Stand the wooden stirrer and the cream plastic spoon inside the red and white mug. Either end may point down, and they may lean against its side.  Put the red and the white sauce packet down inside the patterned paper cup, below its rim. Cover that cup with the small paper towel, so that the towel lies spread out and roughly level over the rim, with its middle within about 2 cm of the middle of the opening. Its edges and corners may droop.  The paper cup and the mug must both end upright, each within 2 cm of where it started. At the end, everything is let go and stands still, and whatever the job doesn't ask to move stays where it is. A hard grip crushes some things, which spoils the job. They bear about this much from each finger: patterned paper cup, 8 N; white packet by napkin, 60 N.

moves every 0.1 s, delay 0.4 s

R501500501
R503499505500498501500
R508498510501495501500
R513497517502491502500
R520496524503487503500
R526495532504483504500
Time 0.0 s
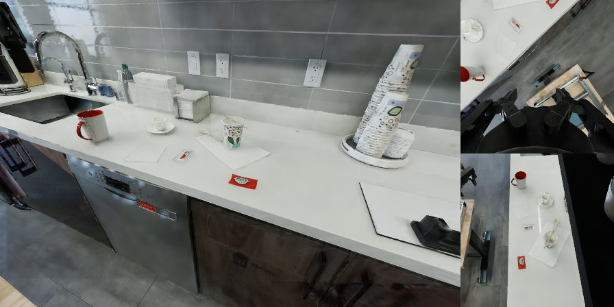C532 R409520330500600503547503412085

R533495539505480505500
R539496545506476505500
R546497551507473505500
R552499556508471505500
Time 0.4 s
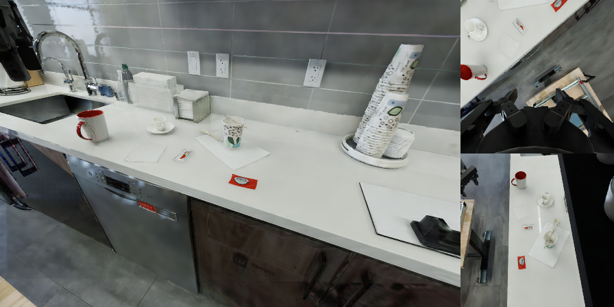C532 R413519334498600504554505416085

R558502560510468505500
R564505562511467505500
R569509564513465505500
R574513565514464504500
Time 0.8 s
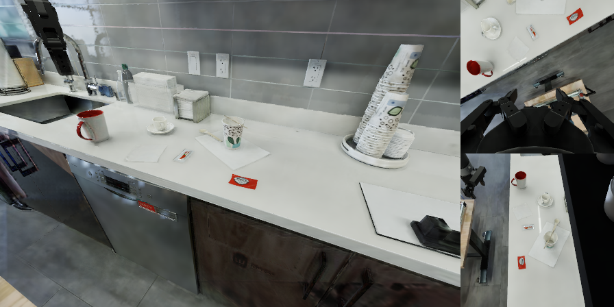C532 R422518345492599509570511429085

R579517565516463503500
R582522565517463502500
R585526563518463501500
R587531560519463499500
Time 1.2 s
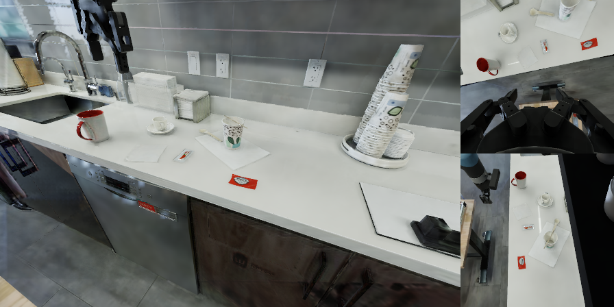C532 R437519360485598515586520453085

R587535557520464498500
R587538553521465497500
R585541549521466497500
R583544545521468496500
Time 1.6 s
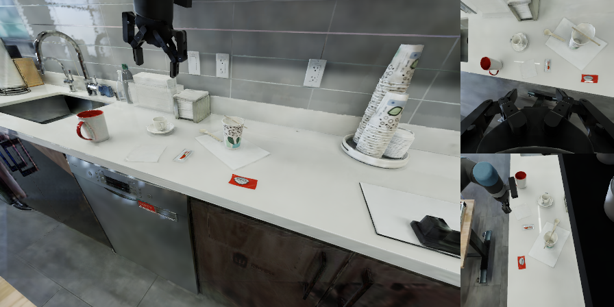C532 R457523376478595523595526485085

R580545540520470495500
R575546536520472494500
R570546531519474494500
R564544526518477494500
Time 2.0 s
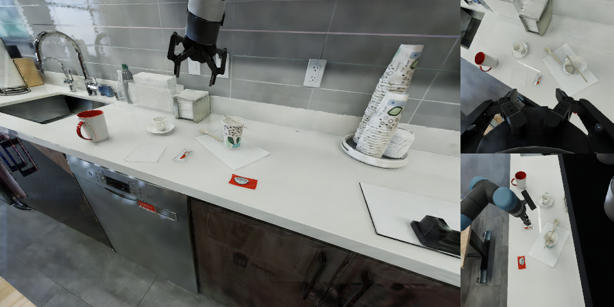C532 R478532388472591532596523517085

R557542522516479494500
R550538518514482494500
R542533514512485495500
R533527511510489496500
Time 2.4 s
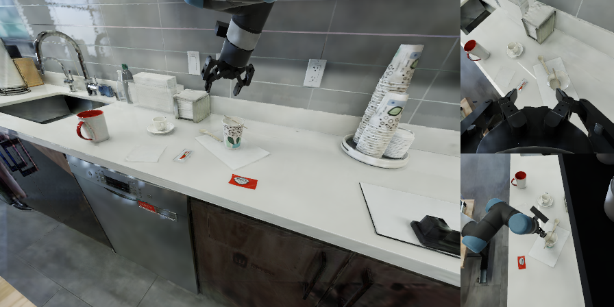C532 R495542397468586539590514542085

R524521507507492497500
R515514504504495499500
R509509502502497499500
R505506501
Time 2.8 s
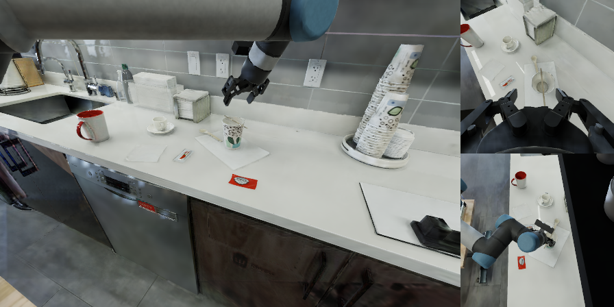C532 R507551401466583544583504556085

R503504500
R502504500
R501503500
R501503500
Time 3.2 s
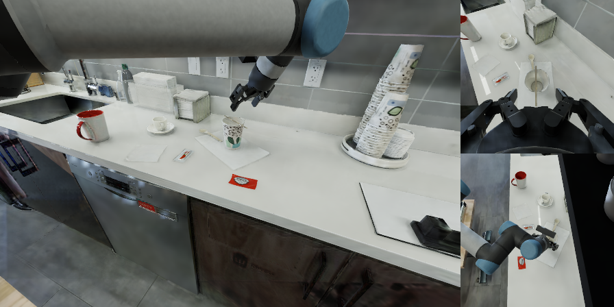C532 R510553402466582546580500559085

R501502500
R500502499
R500501499
hold
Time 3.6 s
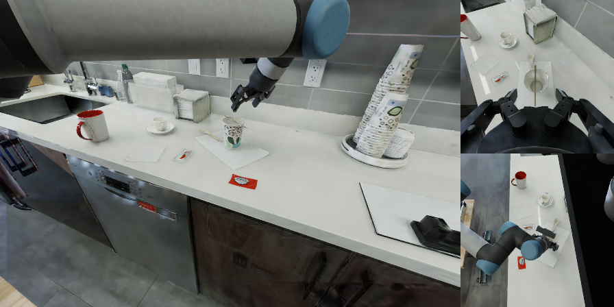C532 R510554402466582546580500560085

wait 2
R499505497500500501460
R500510495500501500460
R500510494500501500460
R500513495
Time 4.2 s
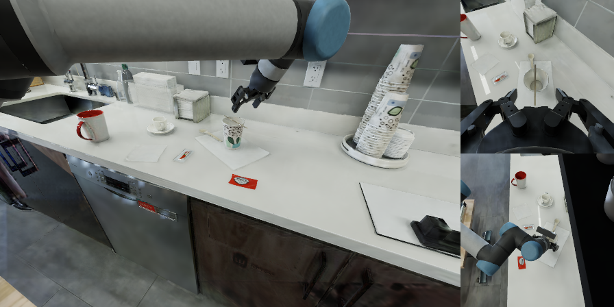C532 R511554402466582546580500560085

R500514496501500500460
R500516497501500500461
R499517498501500500473
R499517499500500499473
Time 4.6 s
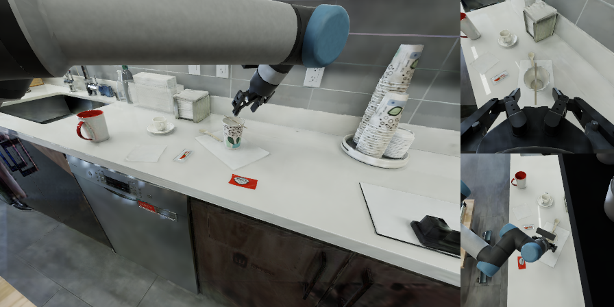C532 R511557401465582545581501559056

R499516499500501499484
R500512499
R500509499
R500506499
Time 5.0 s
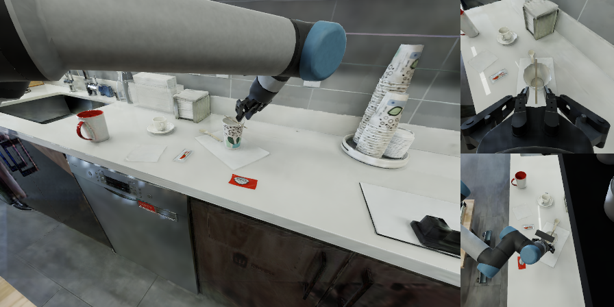C532 R511562400465582546581501559020

R500503499
hold
hold
R500497500
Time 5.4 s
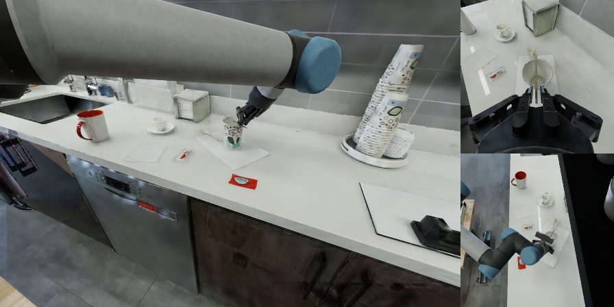C532 R511566400466582546581501559018

R500496500500500499482
R500496501500500499482
R500496501500500500482
R499496501
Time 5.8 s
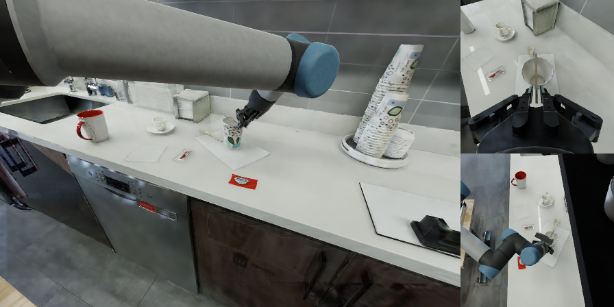C532 R511567400466582546581501559018

R499495501500500500494
R499495501500500500495
R499490501501499500495
R499485501
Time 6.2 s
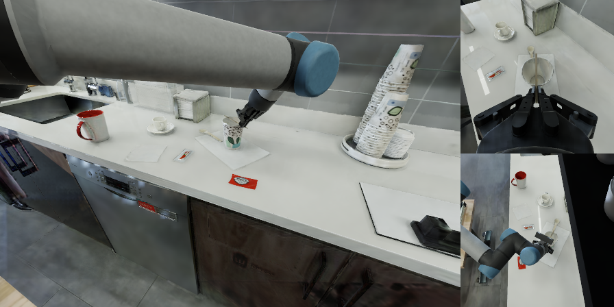C532 R511567400466582546581501559005

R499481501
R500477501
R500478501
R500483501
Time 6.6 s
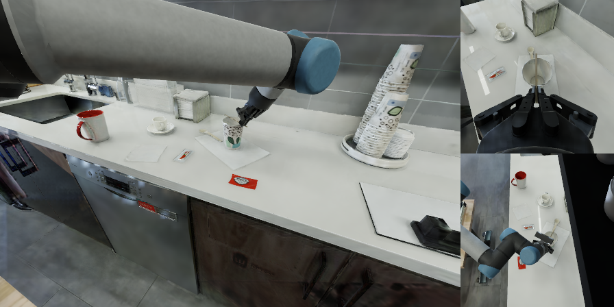C532 R511565400466582546581501559005

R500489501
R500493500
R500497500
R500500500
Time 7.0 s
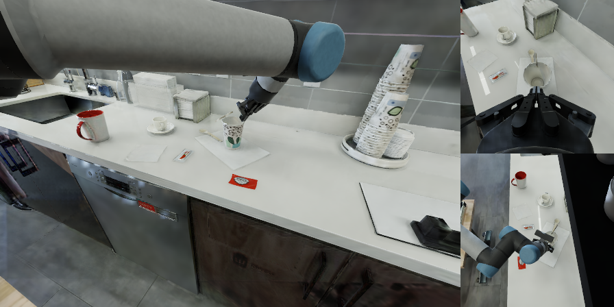C532 R511560400466582546581501559001

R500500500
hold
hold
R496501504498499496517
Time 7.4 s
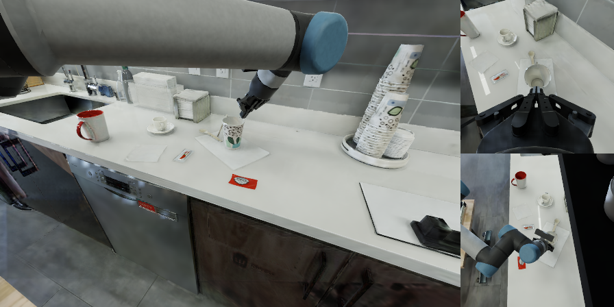C532 R511558400466582546581500559001

R493502508495497493517
R489503512493496489517
R488503512493496490517
R487503514493495489505
R486503515492495488500
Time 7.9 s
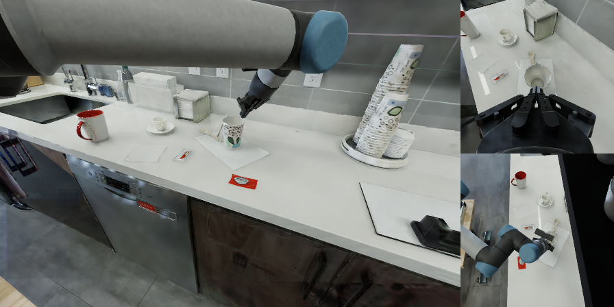C532 R510558400467582546580500560001

R485503516492494487500
R487503514493495489500
R486503514493495488500
R486503515492495488500
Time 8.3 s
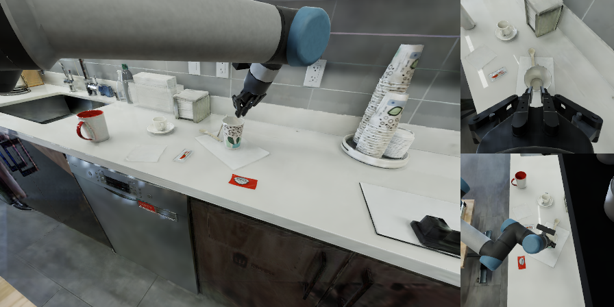C532 R508558403473588539578496563018

R484503516491494486500
R486503514492495488500
R486502514492495488500
R486502515492495487500
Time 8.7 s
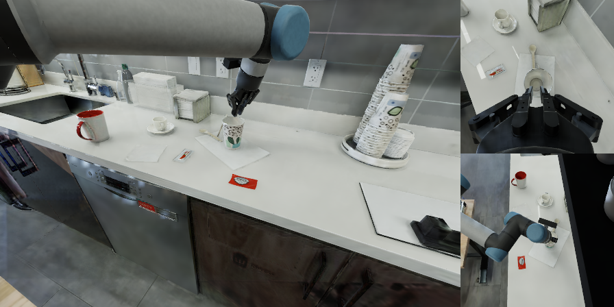C532 R505559406480592533574492566018

R485501516492494487500
R487501514493495488500
R487501515493495488500
R487501515493495488500
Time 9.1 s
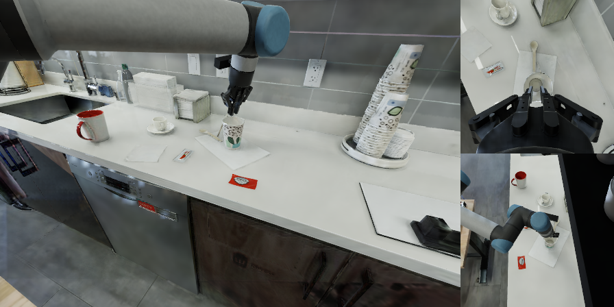C532 R501559410488596526570490570018

R487501515493495488500
R487502515493495488500
R488503514493495489500
R489503513494496490500
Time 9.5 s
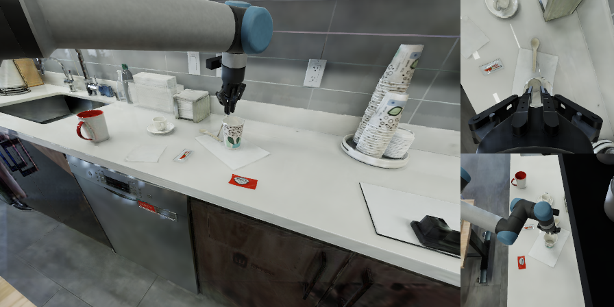C532 R498559413497598519566487574018

R490504512494496491500
R491506512494496492500
R491507511495497492500
R492507510495497493500
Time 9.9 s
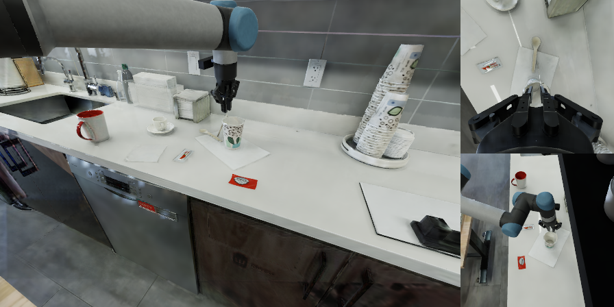C532 R495559416506599514561485577018

R493507509496498494500
R494508508496498495500
R494508507496498496500
R495508507496498496500
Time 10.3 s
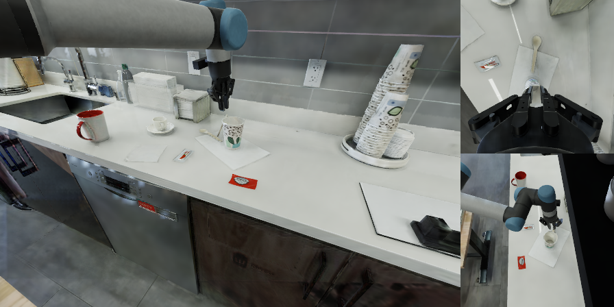C532 R493558418513599510558484580018

R495508507497498496500
R496508506497498496500
R496508506497498497500
R496508505497498497500
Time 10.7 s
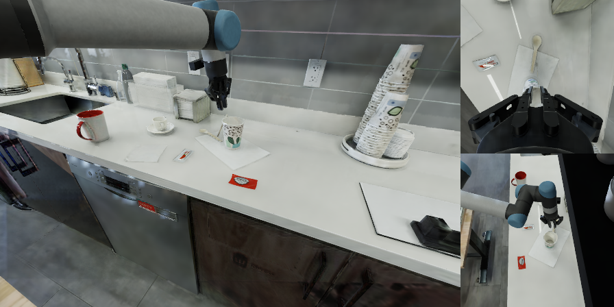C532 R492558420517598508556484581018

R496509505497499497500
R497508505497499498500
R497508505498499498500
R497508505498499498500
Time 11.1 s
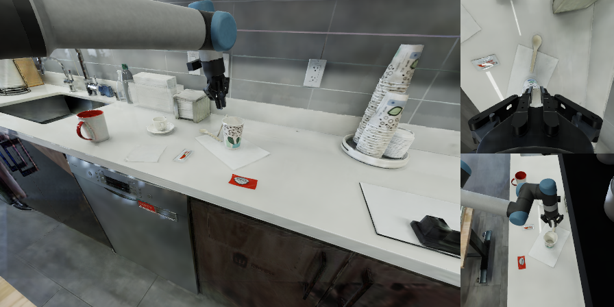C532 R491558421520598506554484582018

R497508504498499498500
R497508504498499498500
R497508504497499498500
R497509504497499498500
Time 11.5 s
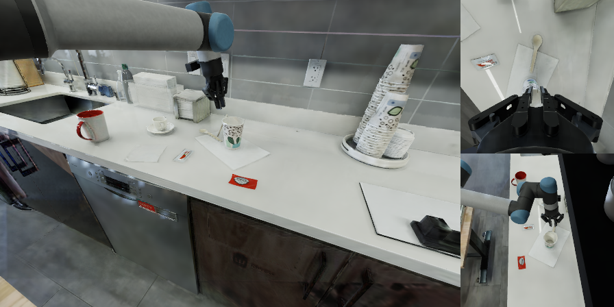C532 R490558422522597505553484583018

R497509504497499498500
R497508504498499498500
R497508503
R498508503
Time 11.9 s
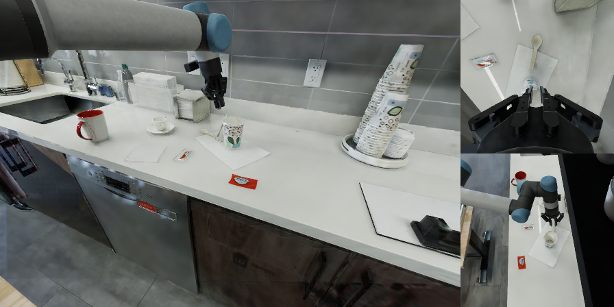C532 R490558423524597504552484584018

R498508502
R499508502
R499508501
R499508501
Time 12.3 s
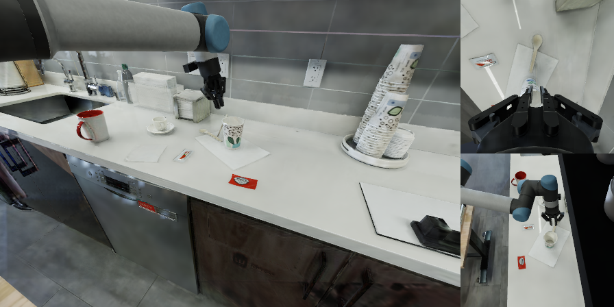C532 R489558423526597503552484584018

R499507501
R500505500
R500502500
hold
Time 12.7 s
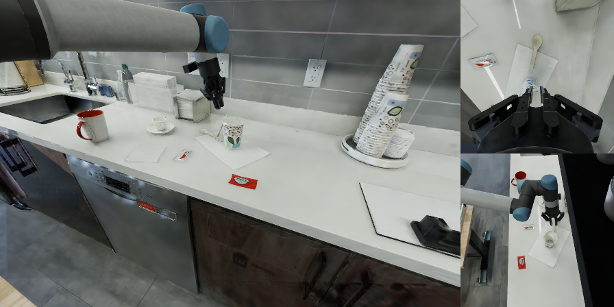C532 R489559423526597503551484584018

hold
hold
hold
hold
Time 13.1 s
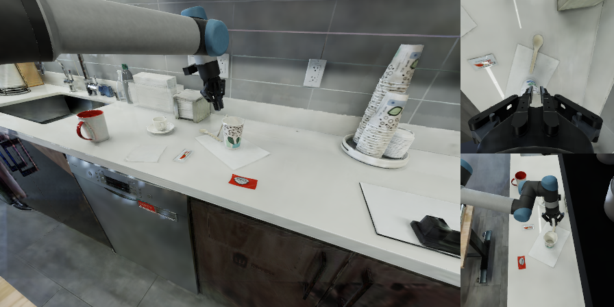C532 R489560424526597502551484584018

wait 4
R502504500
R504510500
R505516501
R506521500
R507524500
R507526500
R507527500
R507528500
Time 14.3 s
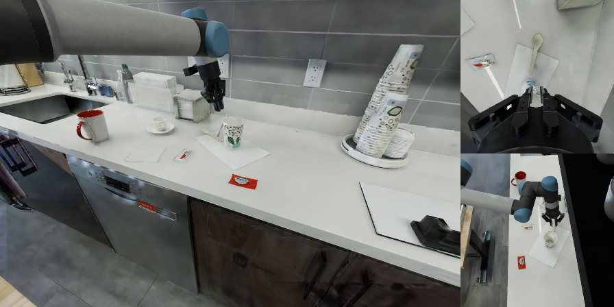C532 R489562424526597503551484584018

R507527500
R505523500
R505520500
R504518499
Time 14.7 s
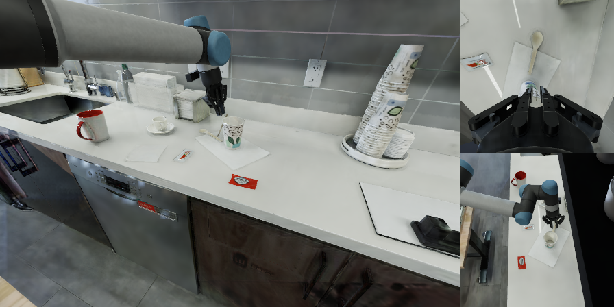C532 R491567424526597503551484584018

R503516499
R503514499
R502511499
R502509499
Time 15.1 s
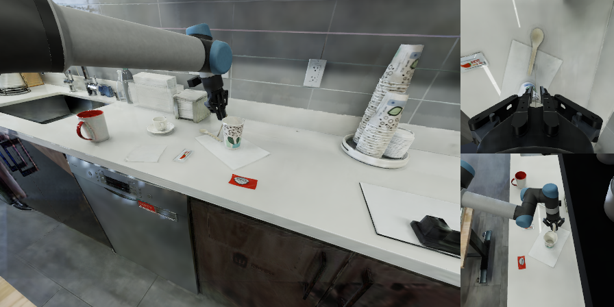C532 R492571424526597503551484584018

R501507499499500500482
R501506499499500500482
R501505499499500500482
R501504499
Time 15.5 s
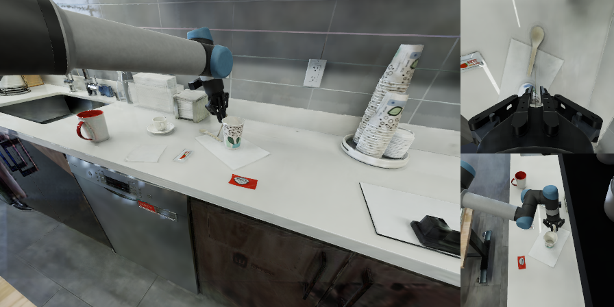C532 R493573424526597503551484584018

R500502499500500500495
hold
hold
hold
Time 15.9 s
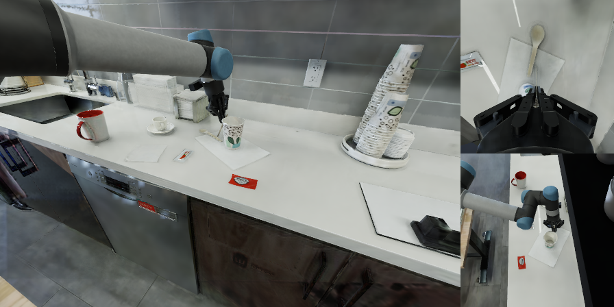C532 R493574424526597502551484584002

hold
hold
hold
hold
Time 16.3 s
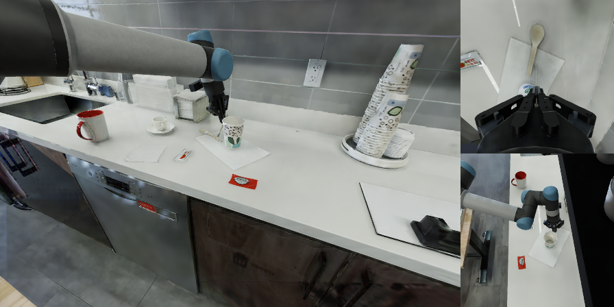C532 R493574424526596503551484584002

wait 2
R499500499
R499499499
R498498499
R498496499
R496491499
R495485499
R493479499
R492474499
R492471500
R493474501
R495478501
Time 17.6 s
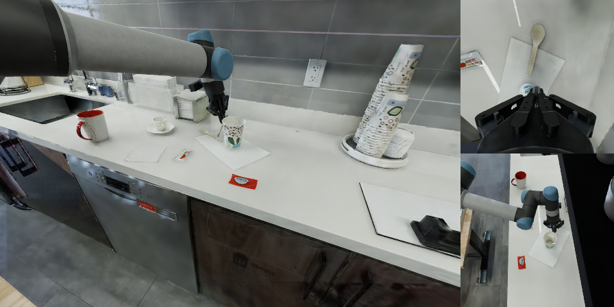C532 R493574424526597502551485584002

R496483502
R497486502
R497487502
R497489502
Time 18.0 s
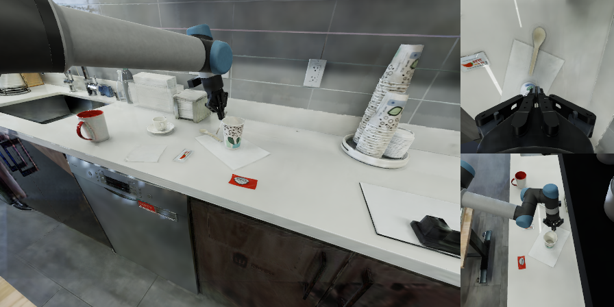C532 R491570423525597501552485584002

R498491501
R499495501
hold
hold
